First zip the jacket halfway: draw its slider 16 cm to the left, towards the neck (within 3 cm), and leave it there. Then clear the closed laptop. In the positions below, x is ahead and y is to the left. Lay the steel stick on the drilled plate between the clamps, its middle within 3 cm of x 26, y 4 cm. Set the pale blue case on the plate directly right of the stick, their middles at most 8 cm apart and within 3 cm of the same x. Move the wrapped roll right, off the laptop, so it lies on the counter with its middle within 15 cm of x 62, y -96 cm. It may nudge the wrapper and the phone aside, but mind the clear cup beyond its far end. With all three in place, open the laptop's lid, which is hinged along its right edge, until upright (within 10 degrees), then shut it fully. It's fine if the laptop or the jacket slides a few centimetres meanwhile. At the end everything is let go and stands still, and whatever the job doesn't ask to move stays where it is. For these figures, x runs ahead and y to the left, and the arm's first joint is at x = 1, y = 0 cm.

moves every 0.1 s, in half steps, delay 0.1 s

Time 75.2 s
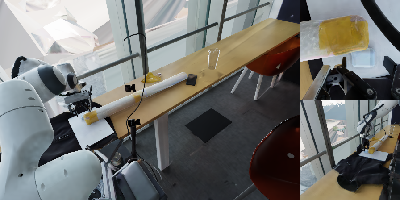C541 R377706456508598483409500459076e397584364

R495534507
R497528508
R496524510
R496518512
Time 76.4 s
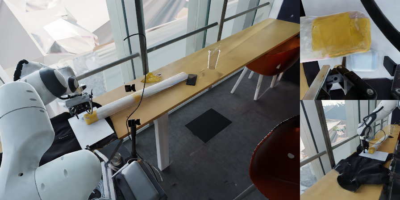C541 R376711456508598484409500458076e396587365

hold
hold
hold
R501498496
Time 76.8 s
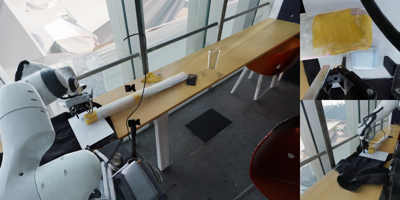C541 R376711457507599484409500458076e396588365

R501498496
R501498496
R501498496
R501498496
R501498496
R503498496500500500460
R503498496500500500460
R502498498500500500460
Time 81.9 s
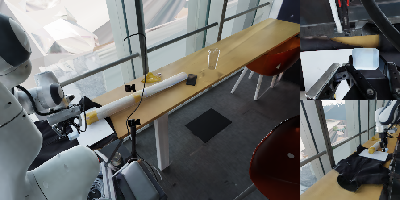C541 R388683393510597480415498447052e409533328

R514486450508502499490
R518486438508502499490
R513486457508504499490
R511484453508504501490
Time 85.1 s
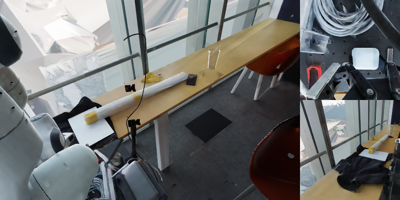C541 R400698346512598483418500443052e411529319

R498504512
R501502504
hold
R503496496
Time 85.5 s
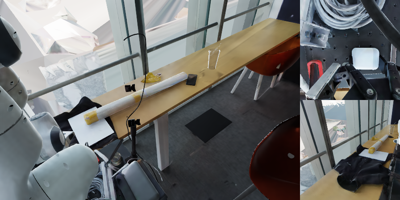C541 R399699349512598483418500443052e409530321

R501496496
R501496496
R499496494
R499496494
R499496494
R499496494
R499496494
R499496496500500502514
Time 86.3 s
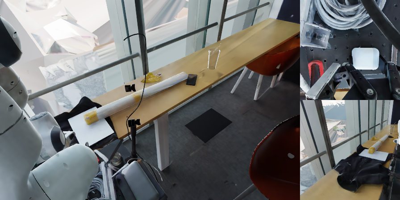C541 R399699349512598483418500443052e409530321

R499496496500500502514
R498496498502500502514
R498496498502500502508
hold
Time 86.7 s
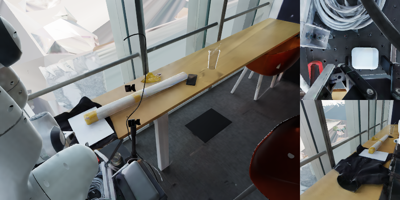C541 R399699348512598483418500443066e409530320

hold
hold
hold
R500504502
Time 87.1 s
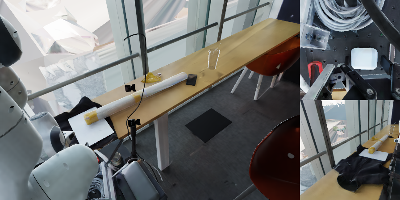C541 R399698348511598483418500443066e410529320

R501504504
R501504504
R503504505
R504504503
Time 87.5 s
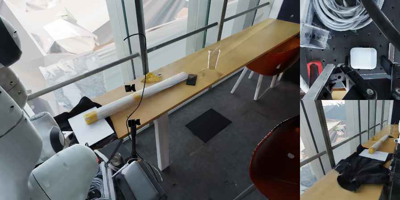C541 R399698348511598483418500443066e410529320

R504504503
R502504500
R502504500
hold
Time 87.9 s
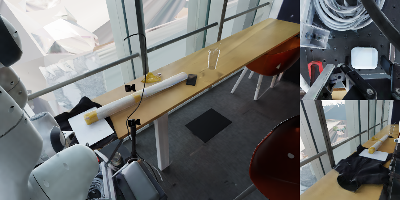C541 R399698348511598483418500443066e410529320

hold
hold
hold
hold
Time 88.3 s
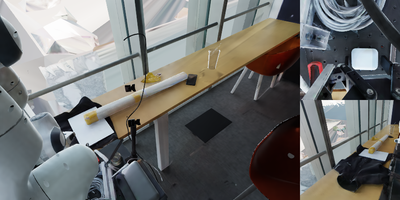C541 R399699348511598483418500443066e410529320

hold
R492454511
R487410520
R480390537502508498500
R473382546506518499500
R473406559512530500500
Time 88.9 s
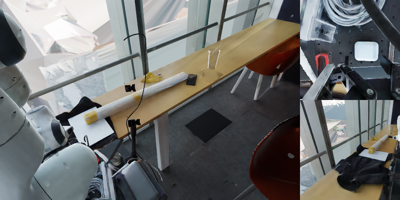C541 R398691353512598484418501443066e417526315

R479434568517540497500
R488462577517548495504
R493480586518552491500
R494490594518552489505
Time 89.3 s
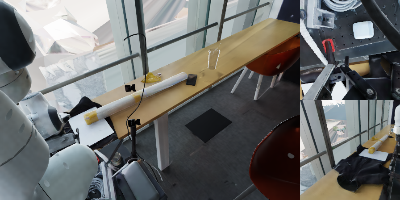C541 R394681363508599491409504459069e424524309

R493498600520552489500
R492502604520552489500
R492506606522552489500
R491506608522552489500
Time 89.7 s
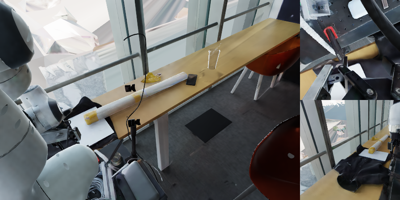C541 R392679376509600498402509484072e421525313

R491506608522552489500
R489506610522552489506
R489504610522552489506
R487504609524552490506
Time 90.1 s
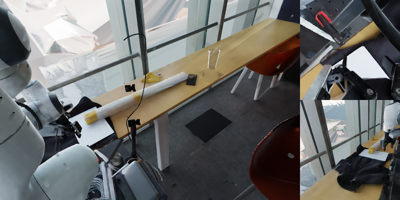C541 R390679391512599505401512510076e415528319

R485504609524552490500
R483504609524552490500
R483504609524552490500
R485504609524552488500
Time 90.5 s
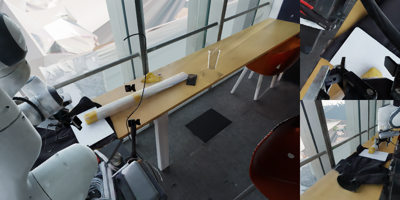C541 R387679406516598512407511536079e409532324

R487502607522552487500
R489502608523552485506
R489500608523554485506
R489498608523554485506
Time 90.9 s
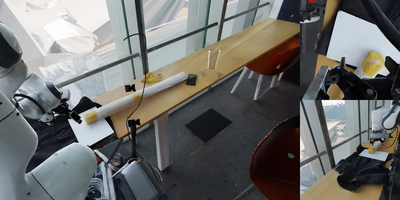C541 R385680420522596518419507558082e401537330

R487498607522554487500
R490510604522554487500
R494518594520550489500
R497520570516540488500
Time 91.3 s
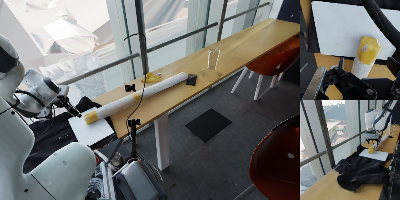C541 R384680435529593521436502577086e393545335

R504526551512526490500
R509528534507516491500
R512526524503510492500
R511522520503508494500
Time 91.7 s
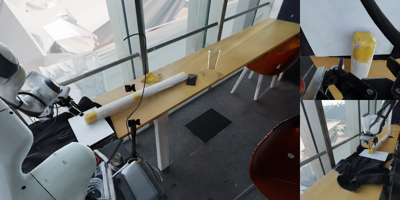C541 R384685442534591522445500584086e387552339

R509516520503506496500
R509512520503506496500
R507512519504504499500
R505512517
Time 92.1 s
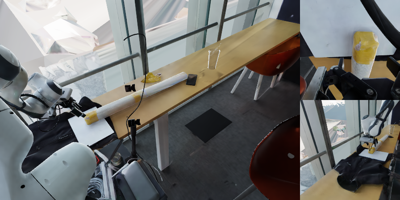C541 R386689443536591521446501584086e386556341

R503514517
R502510514
R498506512
R496500510
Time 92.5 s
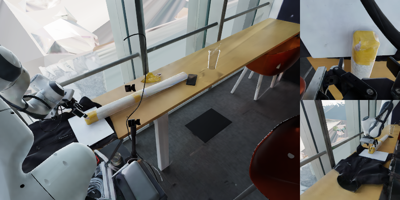C541 R387691444536591522446501584086e385557342

R495498507
R495496507
R495498505
R497498504
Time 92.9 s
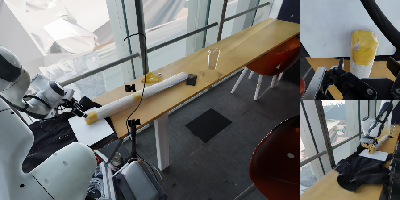C541 R387691445536591523446500584086e385558342

hold
hold
hold
R503500496
